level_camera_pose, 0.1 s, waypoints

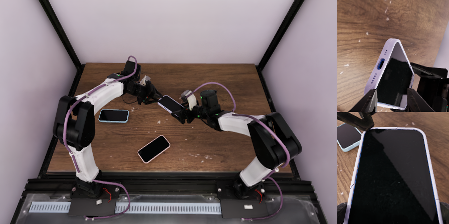R 51 738 491, -77 48 43, 58 23 78, 75. L -42 700 532, 74 66 14, 63 -75 20, 26. Camera 845, 0 84 54, 100 -1 0
R513684373423548543558523578075 L489675383574566514563425520026

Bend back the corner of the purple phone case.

R513684373423547544558522578058 L489678383574566514563425520026
